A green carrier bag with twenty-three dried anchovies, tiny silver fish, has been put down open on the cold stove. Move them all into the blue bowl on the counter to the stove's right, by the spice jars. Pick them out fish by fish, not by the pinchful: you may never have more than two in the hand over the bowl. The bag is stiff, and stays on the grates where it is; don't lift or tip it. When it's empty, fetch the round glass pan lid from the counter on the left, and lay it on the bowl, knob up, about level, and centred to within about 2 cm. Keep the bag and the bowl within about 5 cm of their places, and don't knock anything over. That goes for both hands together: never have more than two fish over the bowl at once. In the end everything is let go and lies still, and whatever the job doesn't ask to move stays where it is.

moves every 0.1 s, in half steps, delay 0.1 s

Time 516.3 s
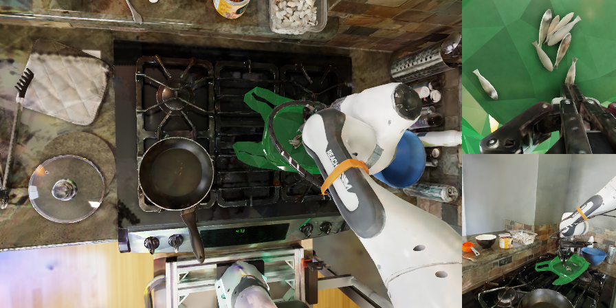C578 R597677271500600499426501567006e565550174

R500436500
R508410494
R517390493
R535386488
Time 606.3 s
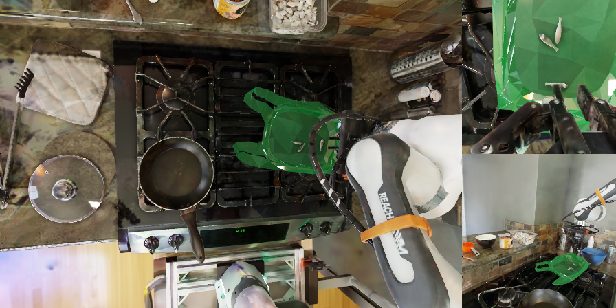C578 R604655255497600501509500600023e560542154

R460512498498512494500
R468510500498510494500
R476508499498508494500
R482508498499506496500
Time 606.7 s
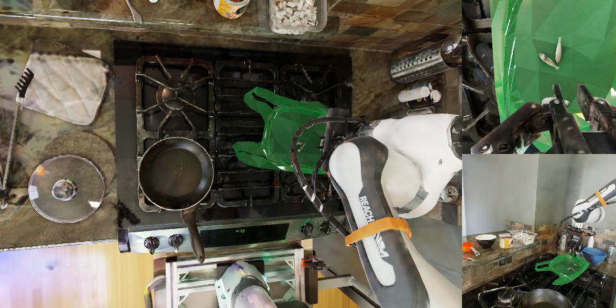C578 R597658256498600501512500599023e559542154

R484508498499506496500
R487506499499506496500
R486506500498506497500
R486504500498506497500
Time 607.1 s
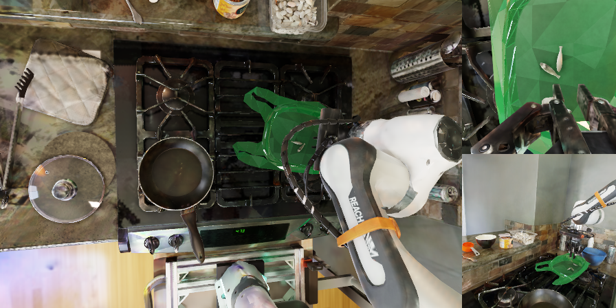C578 R595660256498600501513500599023e558542154

R487506502499506496500
R489504502499504496500
R496502501499504496500
R500498500499504496500
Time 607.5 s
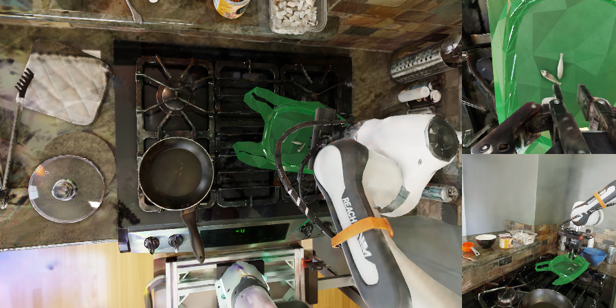C578 R592661256498600501514500599023e558542154

R503496501499504496500
R503496501499504496500
R503496501498504497500
R503496501
